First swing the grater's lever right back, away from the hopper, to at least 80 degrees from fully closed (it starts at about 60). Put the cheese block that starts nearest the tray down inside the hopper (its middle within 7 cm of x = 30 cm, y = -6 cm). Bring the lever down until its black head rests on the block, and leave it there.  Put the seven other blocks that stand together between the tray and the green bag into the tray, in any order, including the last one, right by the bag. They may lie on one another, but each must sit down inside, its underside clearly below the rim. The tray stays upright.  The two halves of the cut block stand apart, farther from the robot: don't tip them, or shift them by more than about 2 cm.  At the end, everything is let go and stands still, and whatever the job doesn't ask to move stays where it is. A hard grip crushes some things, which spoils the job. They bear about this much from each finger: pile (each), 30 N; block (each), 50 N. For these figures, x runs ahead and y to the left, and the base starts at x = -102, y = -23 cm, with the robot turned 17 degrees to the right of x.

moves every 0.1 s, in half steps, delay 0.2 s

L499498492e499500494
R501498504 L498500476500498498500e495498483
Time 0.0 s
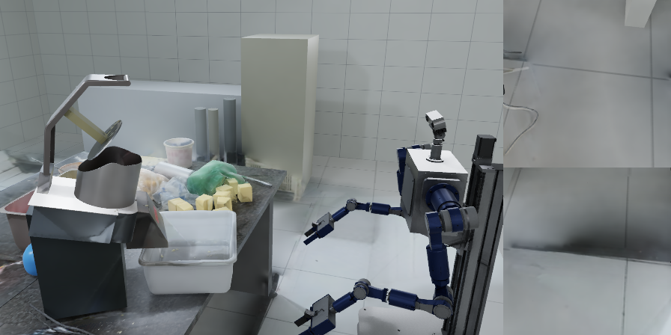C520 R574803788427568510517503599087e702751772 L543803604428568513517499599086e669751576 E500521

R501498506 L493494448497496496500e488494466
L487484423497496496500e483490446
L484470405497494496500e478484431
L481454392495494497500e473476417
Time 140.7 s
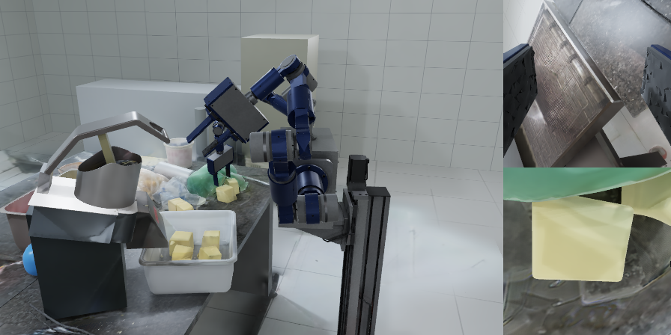C520 R462719793502595530562475575086e512596761 L464588523425565493560573534052e521569466 E476542

R509526500500502500500
R509526500
R511526499
R509522500
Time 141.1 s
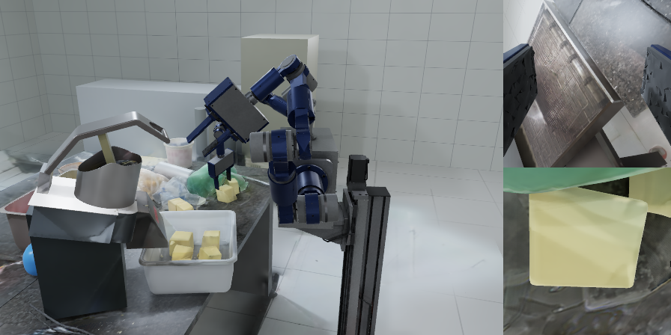C520 R463724792502595530562475574086e510598762 L464588523425565493560573534052e521569466 E476542

R505522504
R502524508
R502526508
R500528509
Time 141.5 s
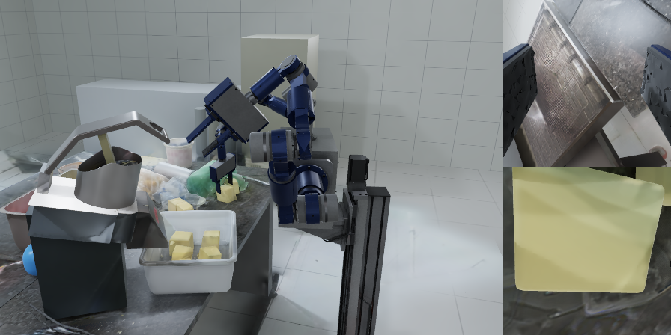C520 R465730793503595530562475574086e509601762 L464588523425565493560573534052e521569466 E476542

R502528508
R501526506
R501522506
R502510504501502502495
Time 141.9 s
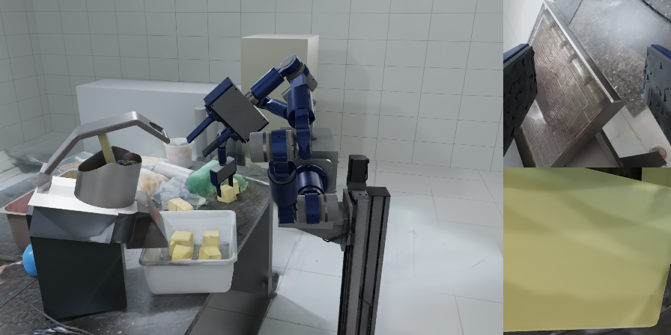C520 R465736794503595530562475574086e507605762 L464588523425565493560573534052e521569466 E476542

R500502500501502502495
R498500501500500500491
R500502500500500500491
R500502500500500500491
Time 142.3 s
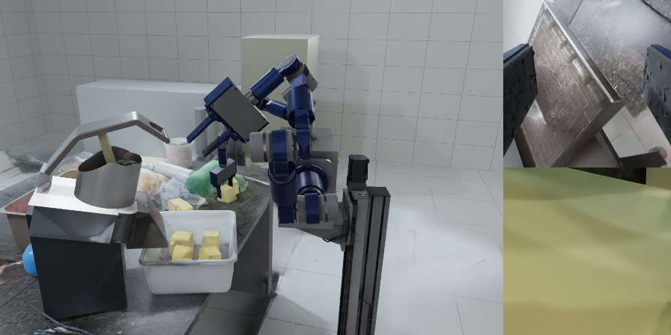C520 R465737795502595530563475574078e506606762 L464588523425565493560573534052e521569466 E476542

R500500500500500500491
R500500500500500500491
R500500500500500500491
R500500500500500500491
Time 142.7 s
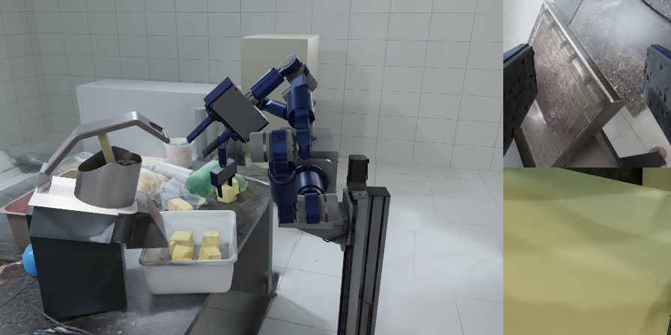C520 R466737795502595530563475574070e506606762 L464588523425565493560573534052e521569466 E476542

R500500500500500500495
R500502500500500500495
R502458495500500500495
R501412488500500500506
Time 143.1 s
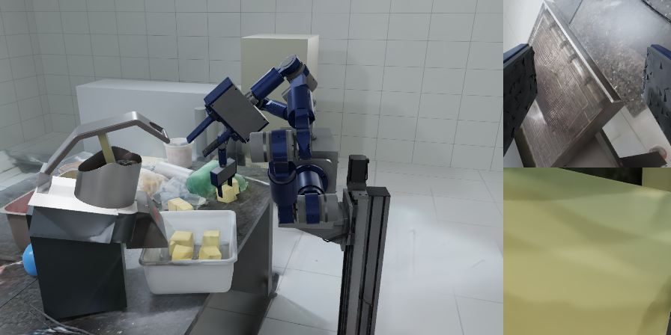C520 R466737795503595530563475574070e508604762 L464588523425565493560573534052e521569466 E476542

R494396494
R497398499
R498398496500494500500
R497398495500488500500
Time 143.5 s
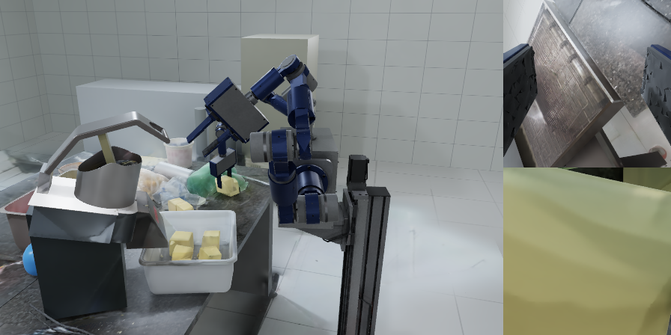C520 R465717792502596529563476574070e515594762 L464588523425565493560573534052e521569466 E476542

R498442496501494502500
R497486499
hold
hold
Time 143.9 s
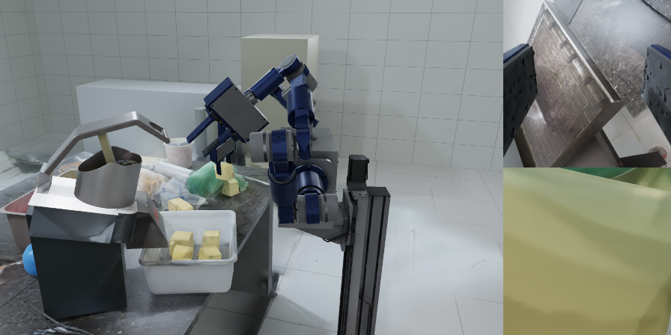C520 R465704792501595530559476577070e522588763 L464588523425565493560573534052e521569466 E476542

hold
hold
R490498490500498500500e495498496
R464488453501490502500e480490483
R434474406499482503500e463480468
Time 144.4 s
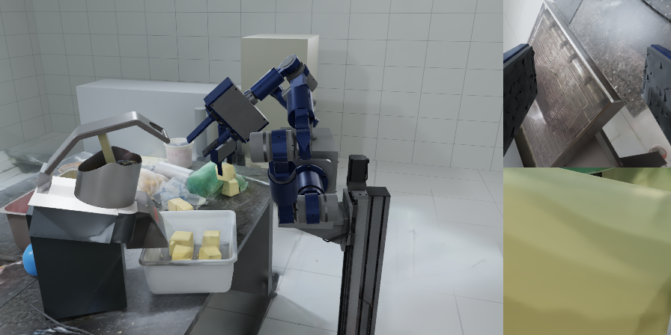C520 R465704791501596530559475577070e521587761 L464588523425565493560573534052e521569466 E476542

R414464360500474504500e449472450
R411462319500468504500e438466434
R422462285499462503500e432466418
R446466262501458502500e433466404
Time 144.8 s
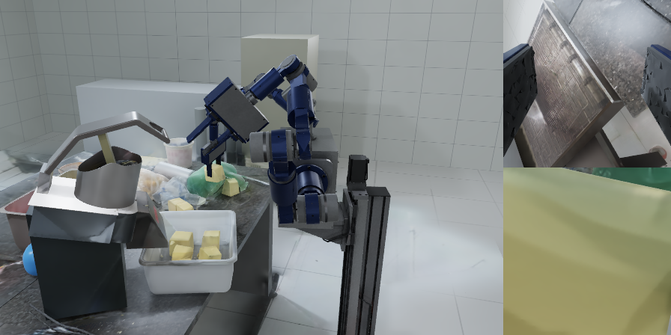C520 R448697763493595529545477586070e511582751 L464588523425565493560573534052e521569466 E476542

R477474252500454500500e438470395
R510482255502454499500e445474389
R541490270504456498500e454480387
R563496295503456496500e465486392
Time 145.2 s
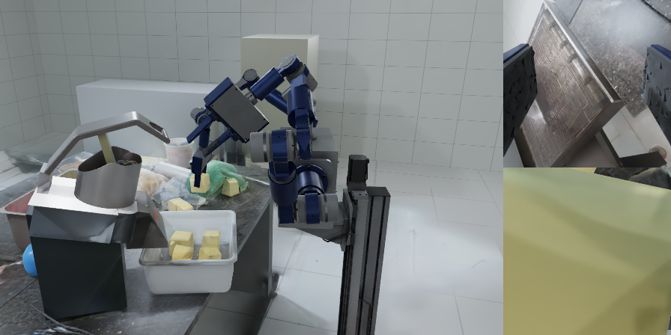C520 R443691704482595525512477597070e498576728 L464588523425565493560573534052e521569466 E476542

R577502328503460496500e476492404
R578506369503468496500e484496418
R562504408503476496500e491498439
R537502451501486497500e495500464
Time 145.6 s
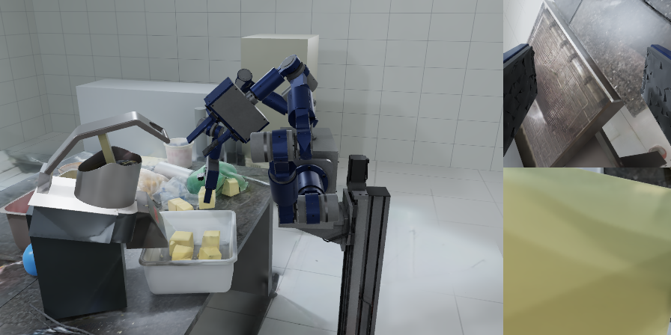C520 R458691671479595521486476596070e492573711 L464588523425565493560573534052e521569466 E476542

R514502484e500500487
R503502496
hold
hold
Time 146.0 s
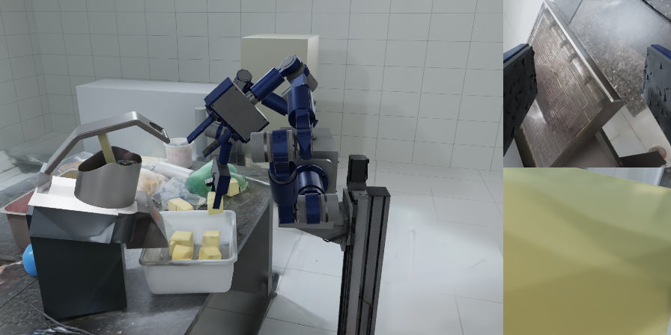C520 R462691665479596520480476595070e489576702 L464588523425565493560573534052e521569466 E476542

hold
R485544490e477526474
R465628469e438580429
R472642460e437594420
R495570478e471548459
R502514495
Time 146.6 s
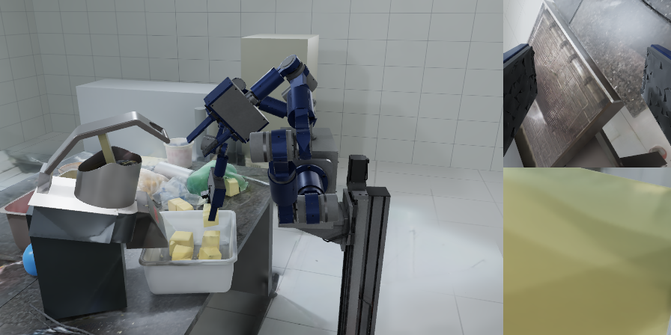C520 R457712660479596520481476595070e484583696 L464588523425565493560573534052e521569466 E476542

hold
hold
hold
R500500500500498500517
R500500500500498500517
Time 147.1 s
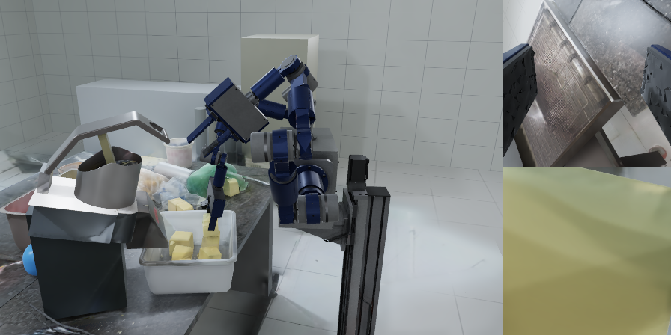C520 R457713659479596520480476595070e482587692 L464588523425565493560573534052e521569466 E476542

R500500500500500500505
hold
hold
hold
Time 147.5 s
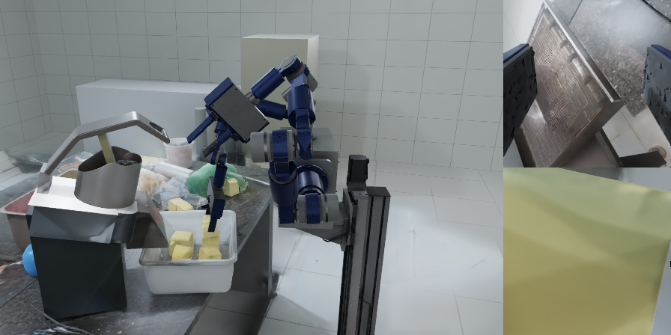C520 R457713659478596520480476595086e482585693 L464588523425565493560573534052e521569466 E476542

R514458504
R527414508500502500500
R521414536500512504500
R513430563499520507500
R508446563497526508500
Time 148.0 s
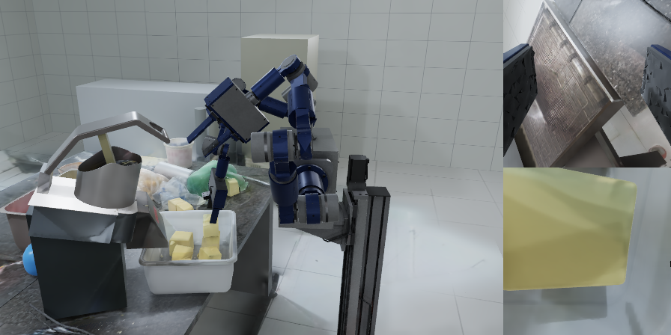C520 R460699662477595521484475596086e488578698 L464588522425565492560573534052e521569466 E476542

R504458554496528509500
R502478530497516504500
R499496507
hold
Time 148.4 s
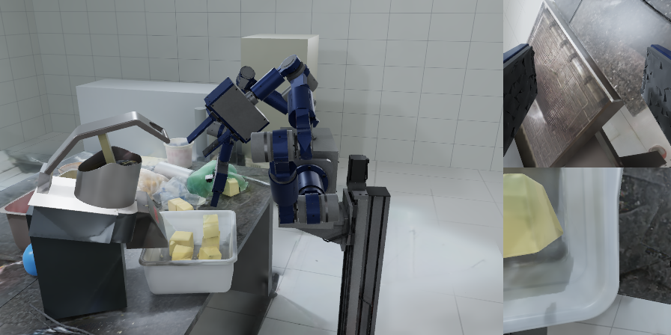C520 R461690674476594523502477597086e495570707 L464588523425565493560573534052e521569466 E476542

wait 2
R496500502e501500506
R485500506494504501500e498506522
R468502512488508502500e496514545
R452504525484512504500e494524566
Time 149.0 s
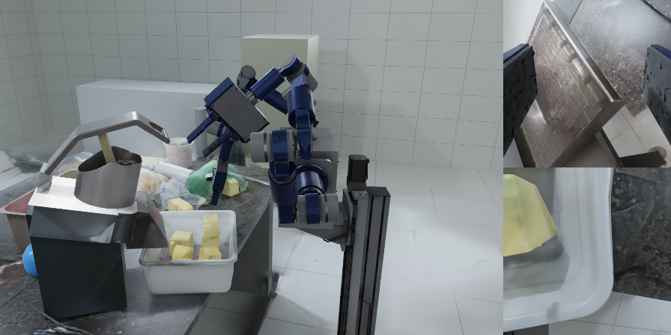C520 R461690674477595522503479598086e495571711 L464588523425565493560573534052e521569466 E476542

R440508541480518506500e496534583
R432512560478522505500e504540597
R427518584479526507500e513548606
R428524612480532508500e525556611
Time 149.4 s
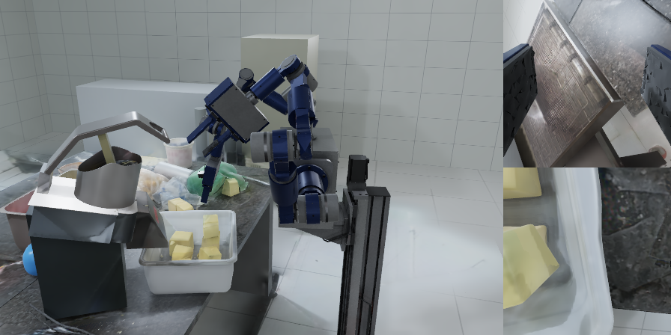C520 R448692683476596511516493599086e496577727 L464588523425565493560573534052e521569466 E476542

R437532642482534509500e540560615
R452540670487538509500e553562610
R475548696492540506500e566562603
R501552716497540506500e580558596
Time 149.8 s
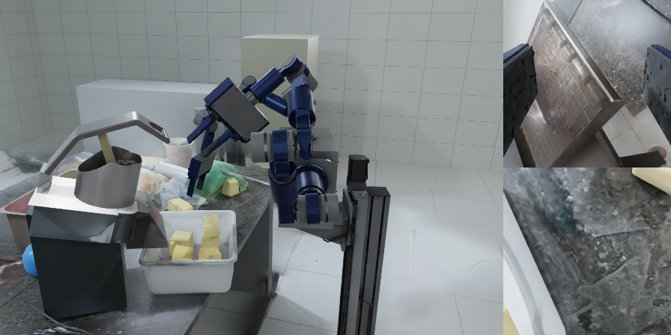C520 R434698712470595505540508591086e504589750 L464588523425565492560573534052e521569466 E476542

R530556728501542506500e591552583
R558554731505542504500e597544569
R584550725509538500500e599536554
R604544710511534499500e594528541
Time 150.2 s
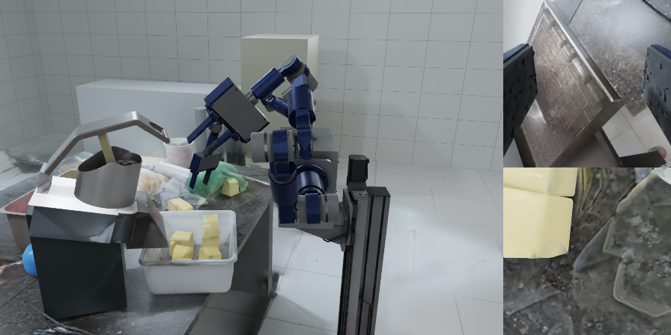C520 R439709760469594514565510575086e521600768 L465588523425565492560573534052e521569466 E476542

R616534686512530498500e590518529
R615524659512526498500e578512520
R603516627512522496500e565508511
R581510589507516496500e546504505
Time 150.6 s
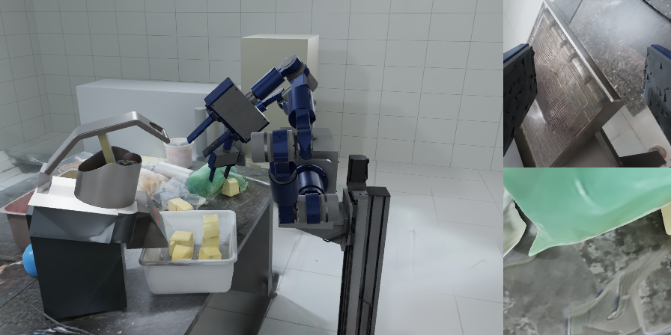C520 R462716801474592529581504559086e539604776 L465588523425565492560573534052e521569466 E476542

R548506549504508498500e526502502
R518502517e509500500
R504500503
hold
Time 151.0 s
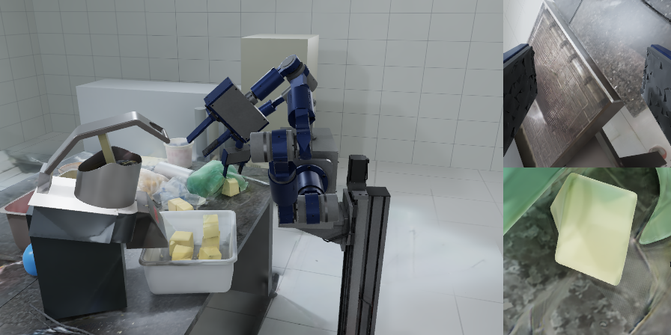C520 R475718814479591535585499553086e548605777 L464588523425565493560573534052e521569466 E476542

hold
hold
R501512497500504500495
R503524496500508500495
R502528495502508499500
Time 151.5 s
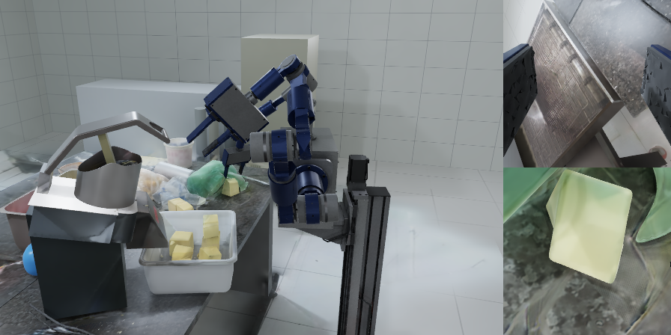C520 R474719814479591535586500551083e547605777 L464588523425565493560573534052e521569466 E476542

R502528495502508499500
R502528495500508500500
R503528496500508500500
R501520497
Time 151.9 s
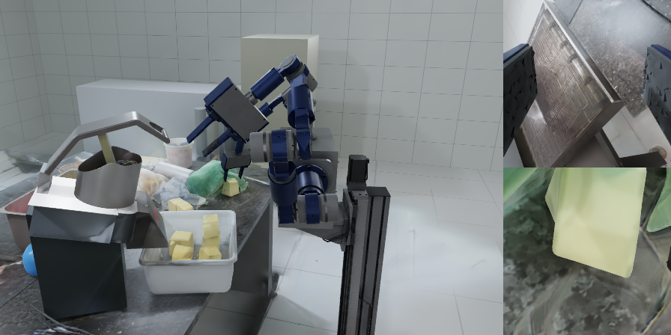C520 R474725812481591536589500545082e542606777 L464588523425565493560573534052e521569466 E476542

R497518504
R496524509
R496526509
R496526509
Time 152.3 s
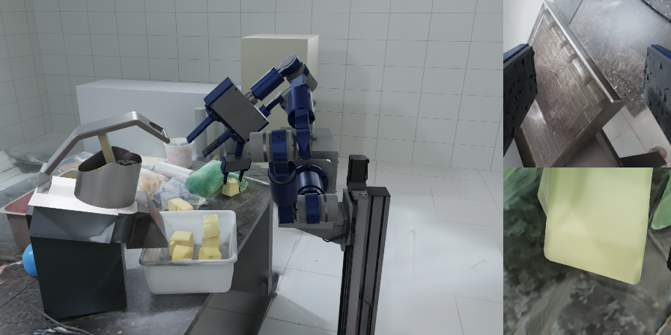C520 R474729813482591537590500544082e537608776 L464588523425565493560573534052e521569466 E476542

R497526511
R496526509
R498522508
R499510503500500500495
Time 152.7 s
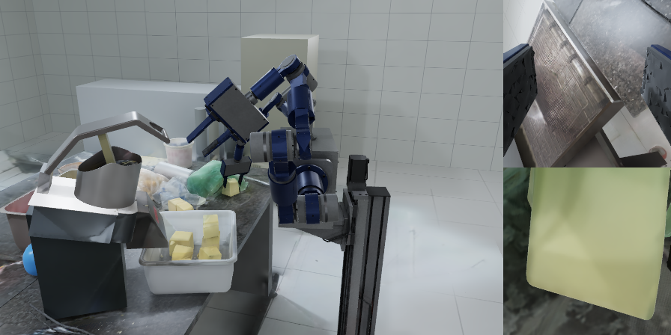C520 R473735815482591537590499544082e533610776 L464588523425565493560573534052e521569466 E476542

R500502500500502500495
R498500501500500500491
R500502500500500500491
R500502500500500500491
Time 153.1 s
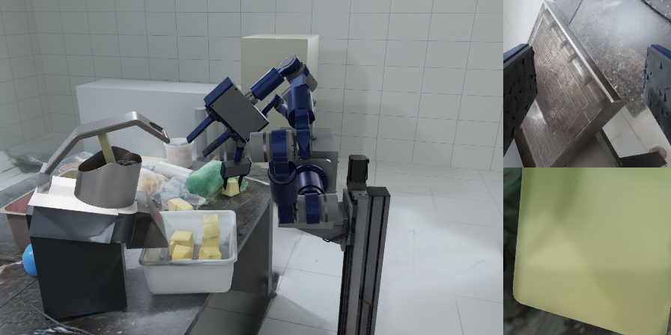C520 R473736816482591537590499544074e532611776 L464588523425565493560573534052e521569466 E476542

R500500500500500500491
R500500500500500500491
R500500500500500500491
R500500500500500500491
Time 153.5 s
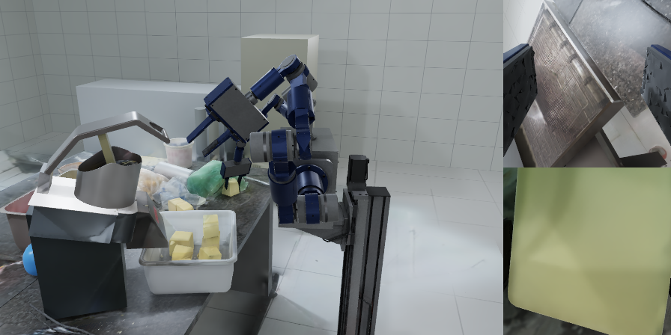C520 R473736816483591537590499544063e531611776 L464588523425565493560573534052e521569466 E476542

R500500500500500500491
R500500500500500500495
R500500500500500500495
R522462502500500500495
